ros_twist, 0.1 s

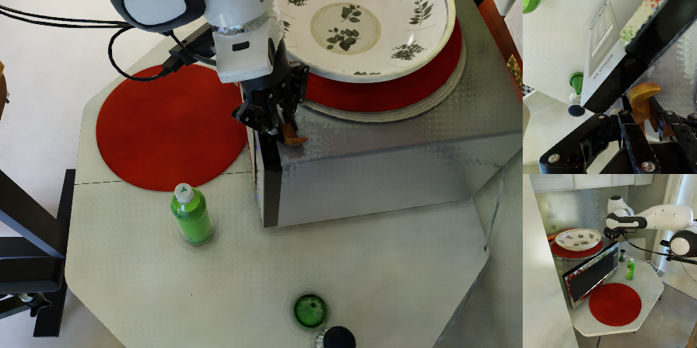R 831 -173 324, 27 -22 -94, 75 66 6, 24. Camera 778 -551 917, 2 45 -89, 100 -5 0

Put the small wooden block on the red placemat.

twist: {linear: {x: -0.112, y: -0.004, z: 0.115}, angular: {x: 0.00, y: 0.00, z: 0.00}}
gripper: {position: 0.000}
